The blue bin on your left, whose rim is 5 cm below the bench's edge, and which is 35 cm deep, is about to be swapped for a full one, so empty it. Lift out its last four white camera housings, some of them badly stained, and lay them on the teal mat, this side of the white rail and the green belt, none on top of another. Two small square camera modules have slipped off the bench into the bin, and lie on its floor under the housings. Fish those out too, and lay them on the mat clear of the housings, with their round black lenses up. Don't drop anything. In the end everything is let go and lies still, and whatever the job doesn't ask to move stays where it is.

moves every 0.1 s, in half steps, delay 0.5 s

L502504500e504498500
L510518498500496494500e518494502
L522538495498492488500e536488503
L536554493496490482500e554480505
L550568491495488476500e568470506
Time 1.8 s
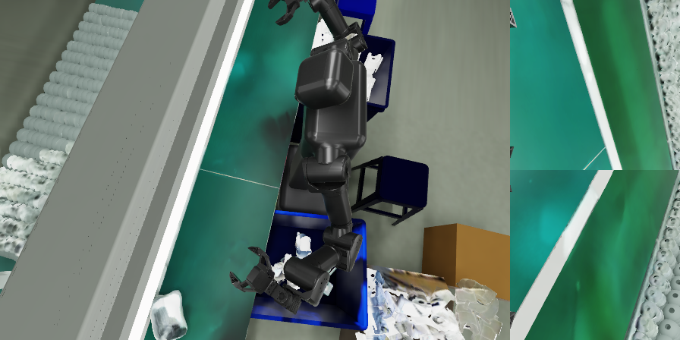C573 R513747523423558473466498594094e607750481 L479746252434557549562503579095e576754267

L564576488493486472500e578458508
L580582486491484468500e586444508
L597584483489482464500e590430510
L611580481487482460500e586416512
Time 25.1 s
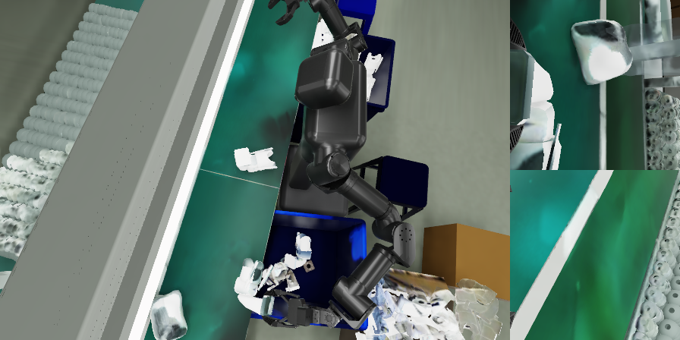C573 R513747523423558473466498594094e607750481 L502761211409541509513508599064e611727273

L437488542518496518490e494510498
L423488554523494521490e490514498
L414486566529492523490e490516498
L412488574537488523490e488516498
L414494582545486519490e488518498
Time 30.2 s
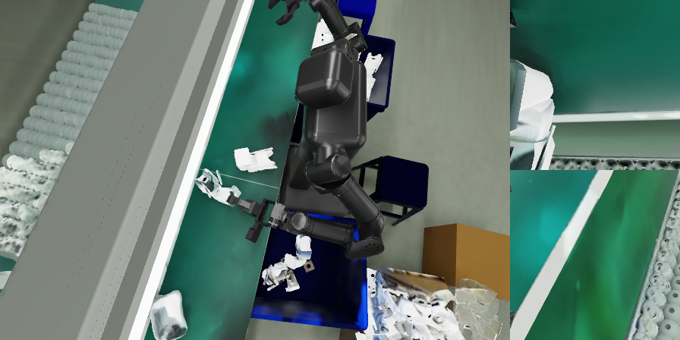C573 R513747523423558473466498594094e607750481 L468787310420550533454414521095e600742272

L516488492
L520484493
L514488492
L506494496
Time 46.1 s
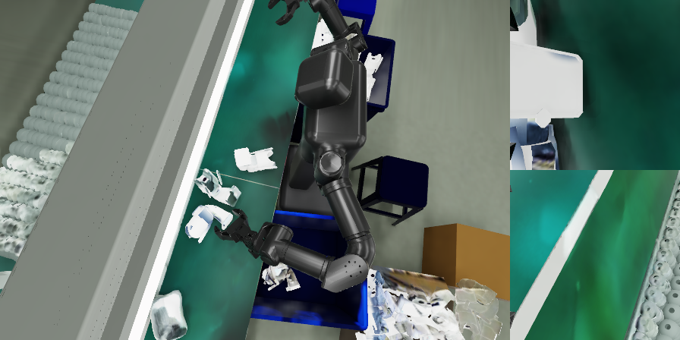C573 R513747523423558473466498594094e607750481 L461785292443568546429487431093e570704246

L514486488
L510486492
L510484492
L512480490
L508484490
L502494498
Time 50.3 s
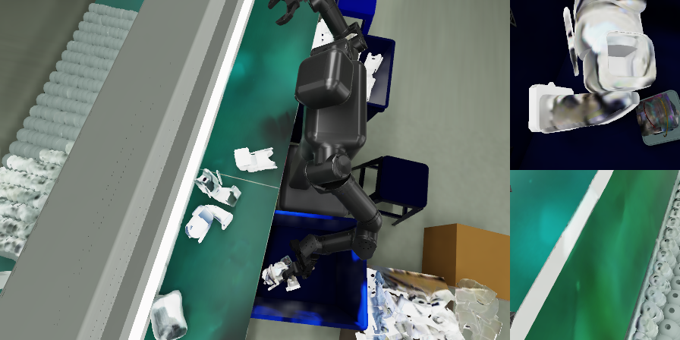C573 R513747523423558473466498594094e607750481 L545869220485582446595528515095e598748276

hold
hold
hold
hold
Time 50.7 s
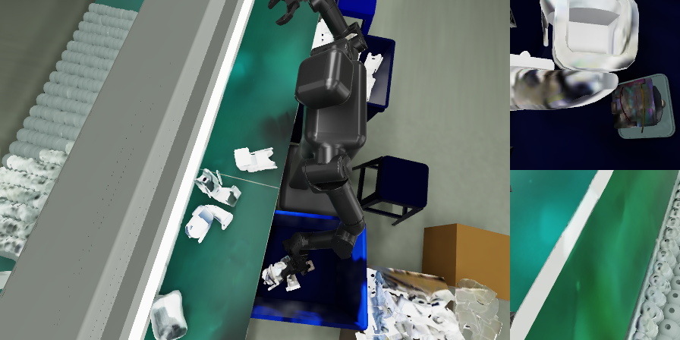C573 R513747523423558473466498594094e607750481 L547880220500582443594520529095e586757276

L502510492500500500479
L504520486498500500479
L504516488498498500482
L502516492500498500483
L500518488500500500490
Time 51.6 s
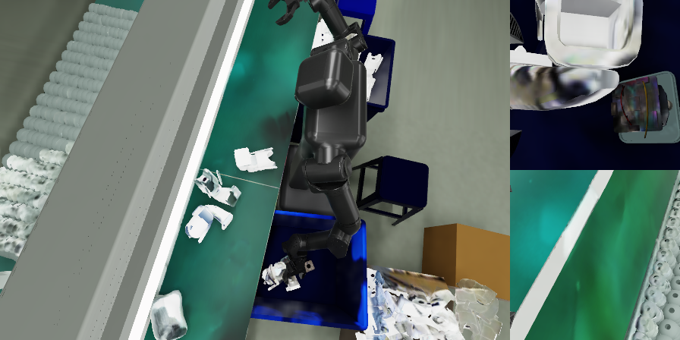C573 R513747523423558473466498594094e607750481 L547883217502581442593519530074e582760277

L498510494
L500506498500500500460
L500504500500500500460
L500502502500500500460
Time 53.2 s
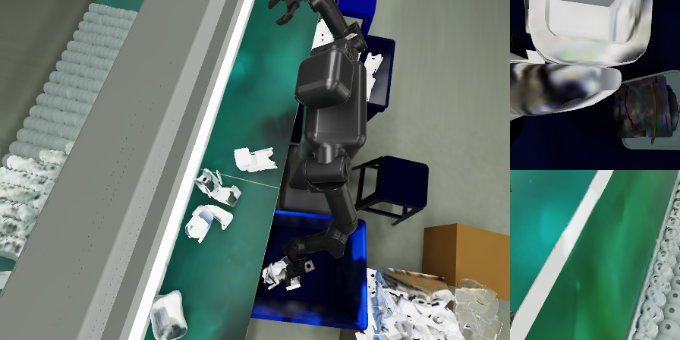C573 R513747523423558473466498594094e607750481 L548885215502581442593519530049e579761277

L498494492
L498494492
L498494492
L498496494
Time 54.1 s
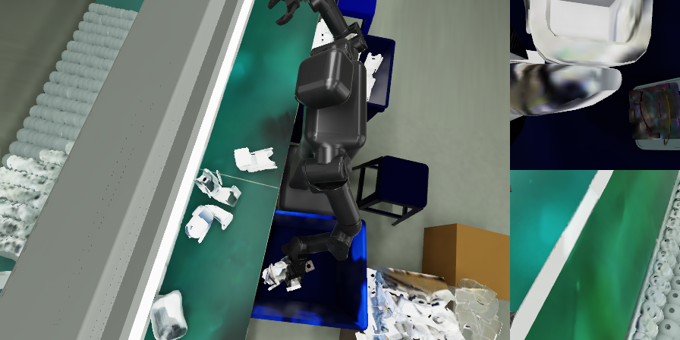C573 R513747523423558473466498594094e607750481 L548881215502581442593519530049e582758275

L502498504502498500490e504498500
L504496512506496502490e514494500
L505490522510492504490e528488503
L511480530514488506490e542480505
L509462526516484510490e556472506
L506440516516484512490e564462506
L502414500512486512490e570452506
L498386482508490512490e574440508
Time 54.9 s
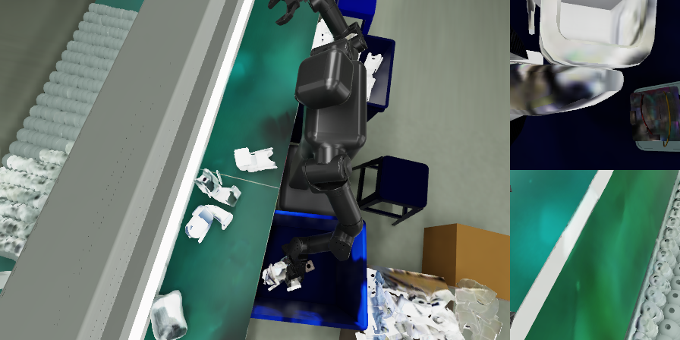C573 R513747523423558473466498594094e607750481 L548880216503582444593519533049e585757275

L497360468504494512490e576430510
L495334456496498512490e572422512
L493316452490504508490e568414512
L493308456488508504490e560410514
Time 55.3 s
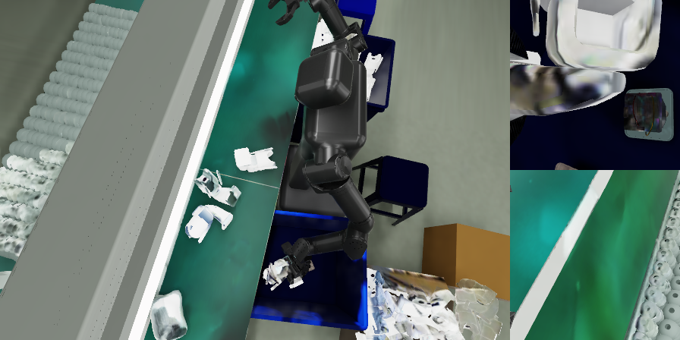C573 R513747523423558473466498594094e607750481 L549871220503588453587521544049e595751276

L491308464484512500490e550410515
L491318476482516496490e542414515
L488338488482516494490e532422515
L490364496482514494490e524434515
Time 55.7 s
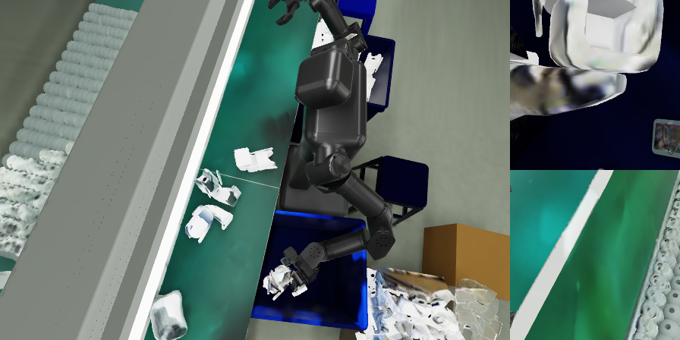C573 R513747523423558473466498594094e607750481 L549842214498589455584526548049e609737278

L490400502486512494490e516450510
L494442504492508496490e508470506
L498476502e504488504
L502496502
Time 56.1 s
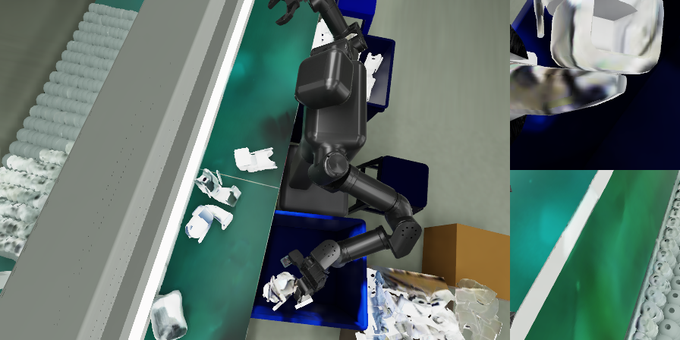C573 R513747523423558473466498594094e607750481 L547805208495584446588529538049e619721281

hold
hold
hold
L494498496500502498490e496496492
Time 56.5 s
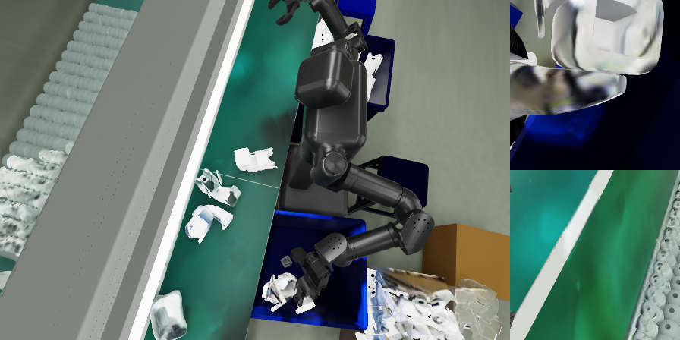C573 R513747523423558473466498594094e607750481 L546788208494580440591529529049e622712283

L475490479498510494490e483484470
L445478458496522490490e462468441
L415470448496530488490e442456420
L385466449496536486490e418452408
L357468462498540486490e399454405
L338476484502542488490e384460413
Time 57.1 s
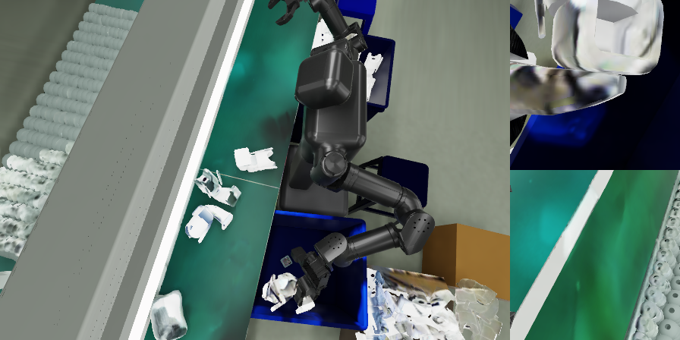C573 R513747523423558473466498594094e607750481 L545788208494580440592527527049e620710281

L332486507504540492490e380468425
L339496528508538494490e382480441
L359506544510532494490e393490457
L393508541508524496490e417498472
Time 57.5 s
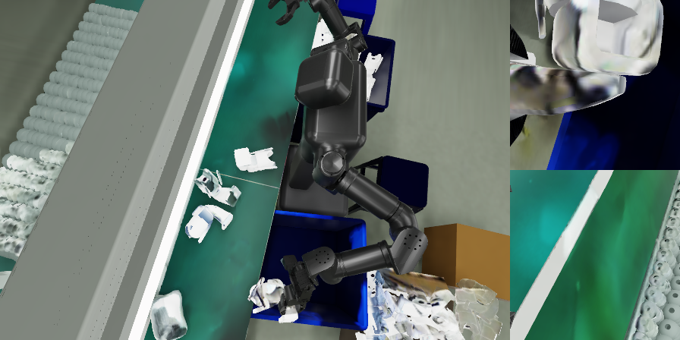C573 R513747523423558473466498594094e607750481 L525783199488580441598519505049e607703266

L435508530506514498490e448500485
L476502509e480500495
L494500500
hold
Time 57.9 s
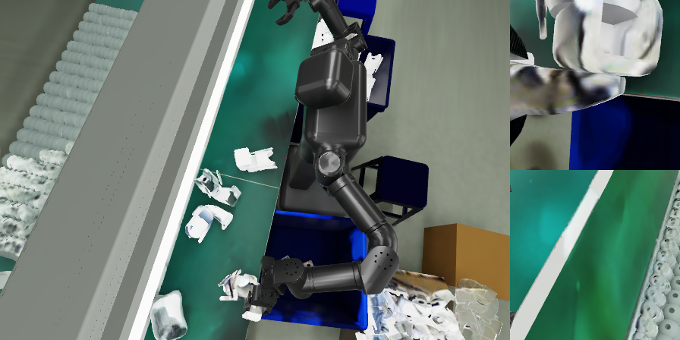C573 R513747523423558473466498594094e607750481 L492781203477583450597514478049e585697251

hold
hold
hold
L500508500
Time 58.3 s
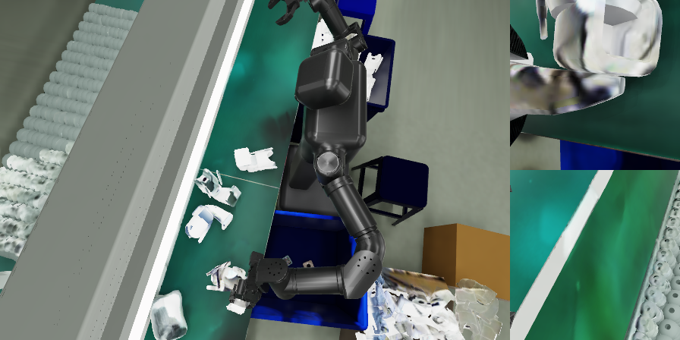C573 R513747523423558473466498594094e607750481 L480782208473585455594513470049e575697248

L500518500
L502524500
L504528502
L506524506
L508524506
L506522506
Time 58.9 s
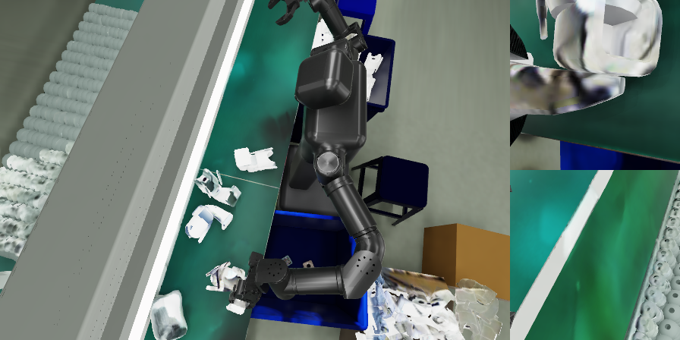C573 R513747523423558473466498594094e607750481 L480782208473585455594514470049e575697248

L506518506
L506516504
L506514504
L506512504500502498526
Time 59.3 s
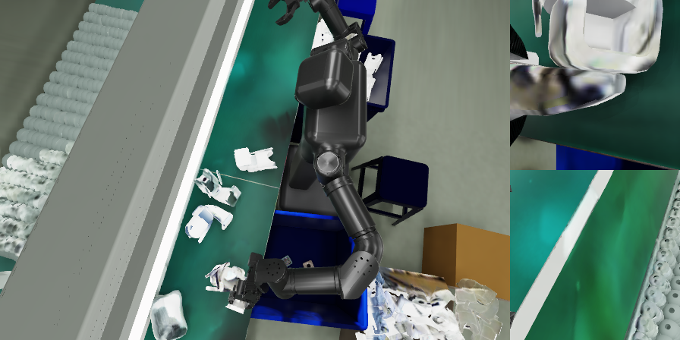C573 R513747523423558473466498594094e607750481 L480785207473585455594515471049e574698248

L506508504500502498526
L504508504502500498523
L502504502502500500511
L502504502
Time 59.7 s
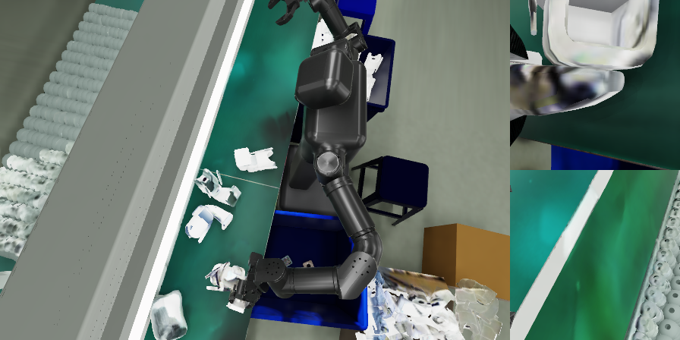C573 R513747523423558473466498594094e607750481 L480787208473585455594514471049e573698247

L504502500
hold
hold
L502490506500500500511
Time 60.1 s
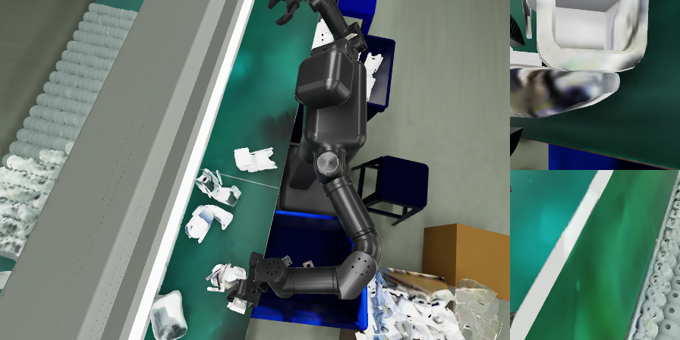C573 R513747523423558473466498594094e607750481 L480788208473585455594514470072e573698247

L506480512500500500511
L502482508500500500508
L502480508500500500514
L504476512500500500511
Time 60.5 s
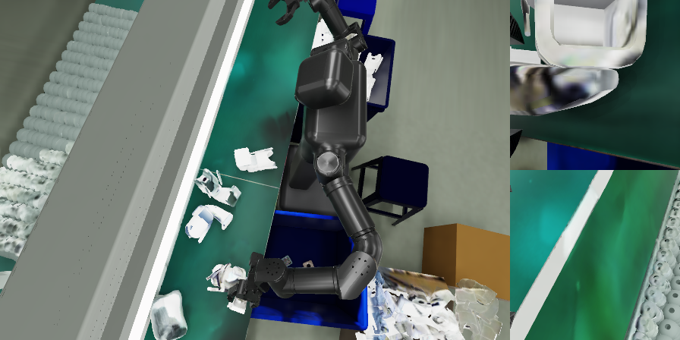C573 R513747523423558473466498594094e607750481 L481788208473585455594514470073e573698247

L502480508500500502509
L500492504
hold
hold
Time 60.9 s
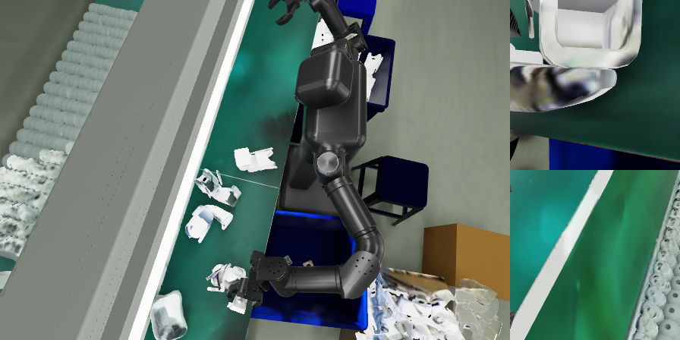C573 R513747523423558473466498594094e607750481 L482786210474586455594513470084e575697248

hold
hold
hold
L516496484502490502500e512502502
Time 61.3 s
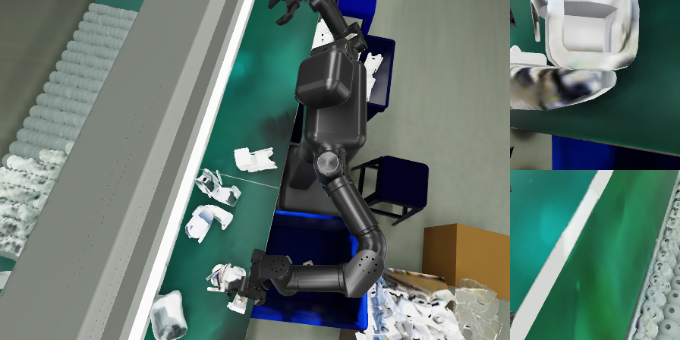C573 R513747523423558473466498594094e607750481 L482784211474586455594514470095e577697248

L567494448510460510500e544510513
L640504416524420517500e585524530
L706534416537390523500e613548549
L739578461549376525500e622572567
L739624531561376522500e612592581
L696646593567390520500e588600584
L631634622562414518500e560590576
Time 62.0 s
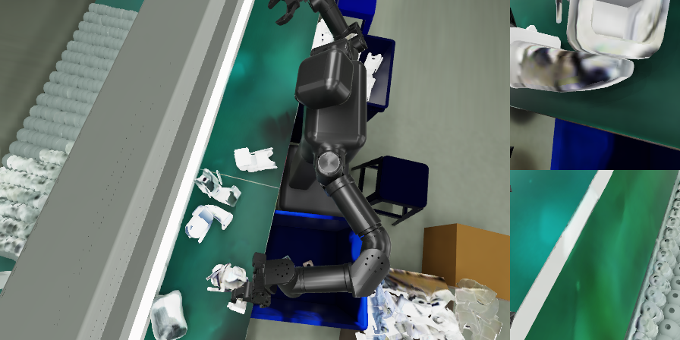C573 R513747523423558473466498594094e607750481 L492783204478587455598520491095e584699251

L567588596542448511500e531560551
L521536545518482504500e509526520
L502508508
hold
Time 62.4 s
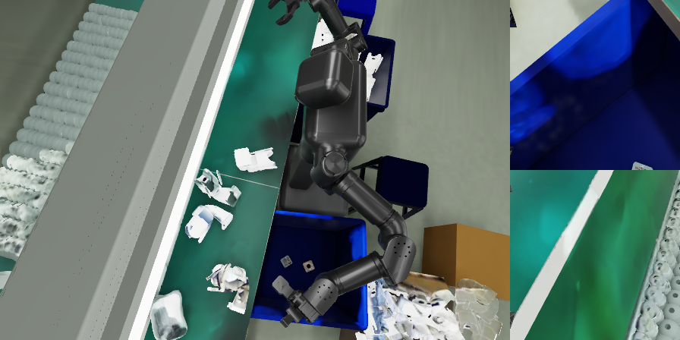C573 R513747523423558473466498594094e607750481 L538800201494598479564520574095e605712264

hold
hold
hold
L500512502502496502500e498506500
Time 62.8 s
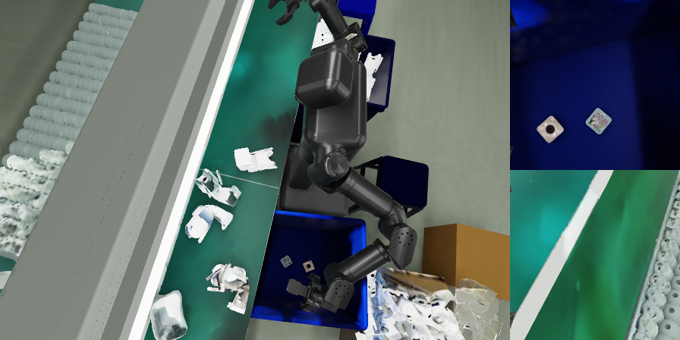C573 R513747523423558473466498594094e607750481 L551815216490600501536503593095e612722273

L500546506506486504500e492520500
L502590514510476508500e484540500
L507630524514466510500e476556501
L515658534514456508500e468568503
L525676543514452502500e458574503
L537680553512452494500e452576505
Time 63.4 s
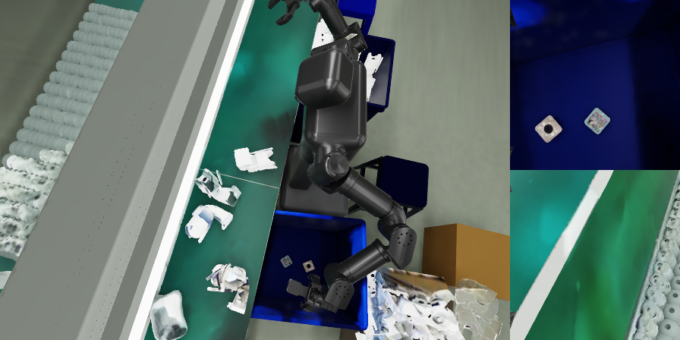C573 R513747523423558473466498594094e607750481 L551817216489599502534502594095e612724273

L550672557506452486500e448572507
L558656560502458482500e448566509
L565630554499466478500e448556509
L561598542497472478500e454546507
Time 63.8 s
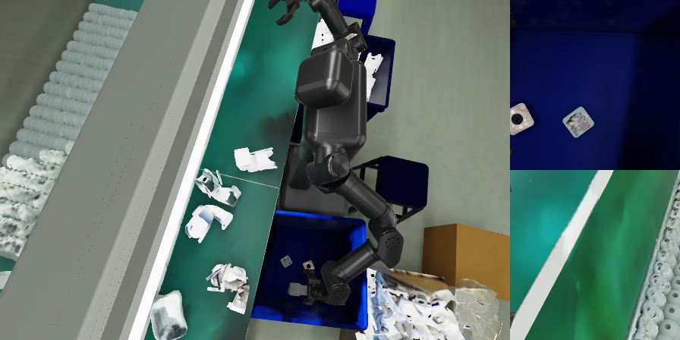C573 R513747523423558473466498594094e607750481 L552844221481598505508496600095e607735273

L549568529497480480500e462532505
L532538515496490488500e476520503
L512514506498496494500e490508502
L504504502
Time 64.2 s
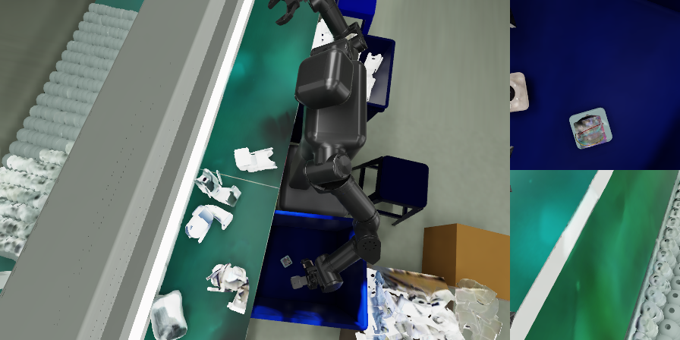C573 R513747523423558473466498594094e607750481 L563877231489599503475494597095e597748275

hold
hold
hold
hold
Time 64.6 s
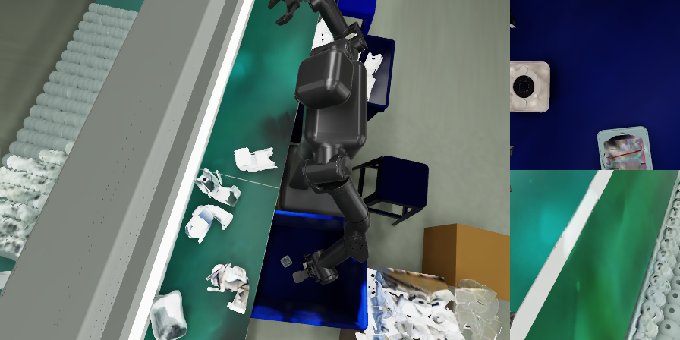C573 R513747523423558473466498594094e607750481 L571888236500600500463500593095e591754276

L500510500500500500490
L498520500500500500490
L496524500500500500487
L496522500500500500491
L498516500
L498514502
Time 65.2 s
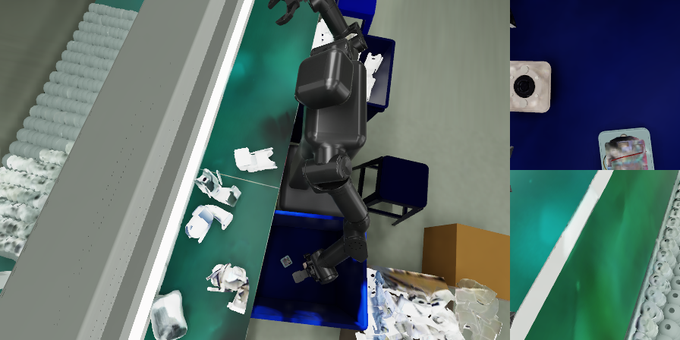C573 R513747523423558473466498594094e607750481 L571889236500600500463500593094e590755276

L500514502
L500516502
L500512502
L500504502502500500460
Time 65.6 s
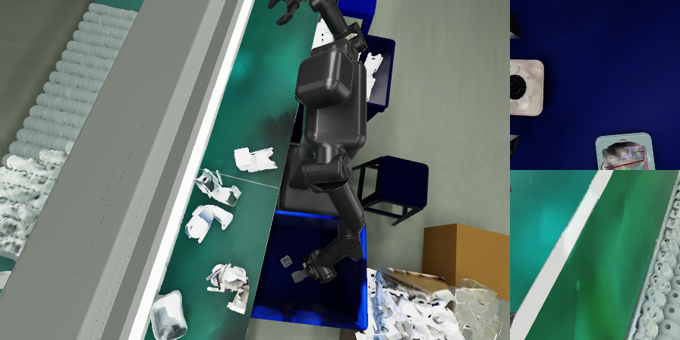C573 R513747523423558473466498594094e607750481 L571893236500600499463501593081e586758277

L500500502502500502460
L500500500500502500460
L500500500500502500460
L502500500500500500460
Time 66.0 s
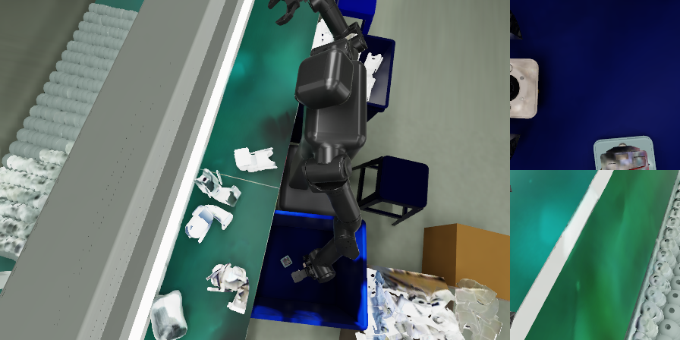C573 R513747523423558473466498594094e607750481 L571896236500600499463501593080e582760277

L502500500500500500460
L500500500500500500460
L500488500
L500476500
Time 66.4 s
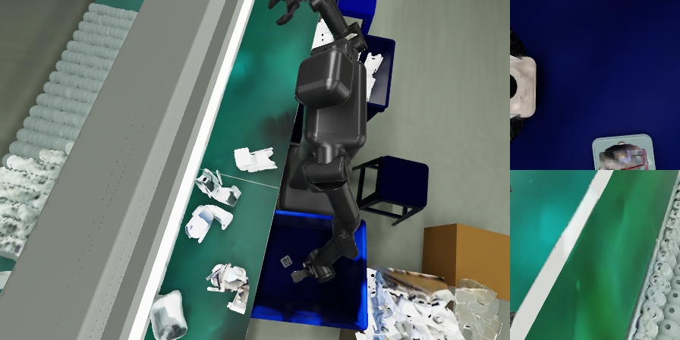C573 R513747523423558473466498594094e607750481 L571896236500600500463500593044e582760277

L500480498
L500480496
L498474498
L498480496
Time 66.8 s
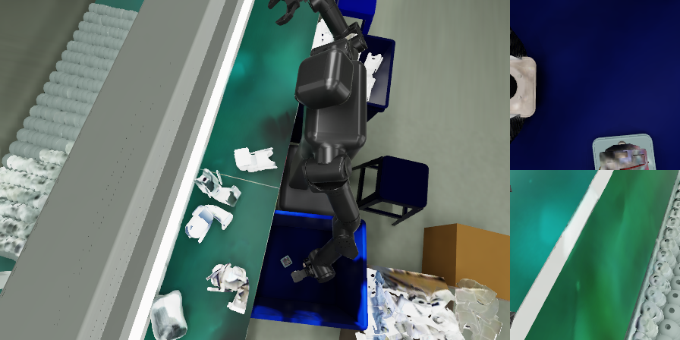C573 R513747523423558473466498594094e607750481 L571896237500600500463500593044e582760277

L496490496
L496498498
L496498498
L498498498
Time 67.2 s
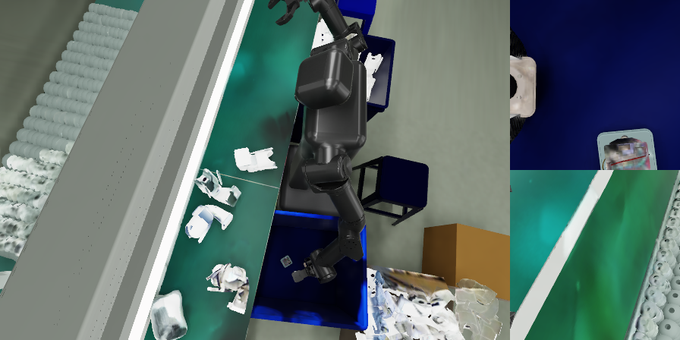C573 R513747523423558473466498594094e607750481 L571892237500600500463500593044e587757276

L498498498
hold
hold
hold
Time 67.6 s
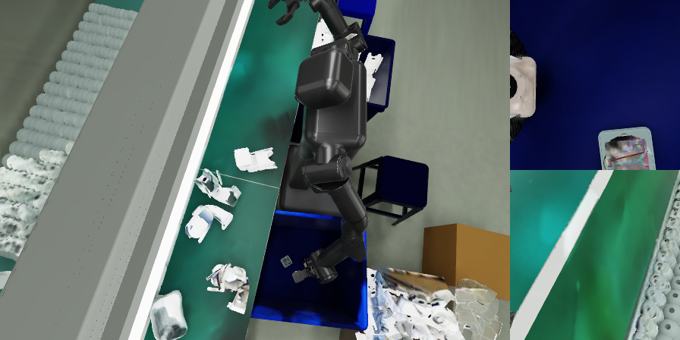C573 R513747523423558473466498594094e607750481 L571890237500600500463500593044e589755276

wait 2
L490494494500502502490e500498498
L465474477502506510490e506488492
L429444458501514520490e514474482
L398410437499524528490e523460475
L376374429499534532490e525450471
L364340428499544532490e527440467
L360312438495554532490e525430465
L365292456493562526490e523424465
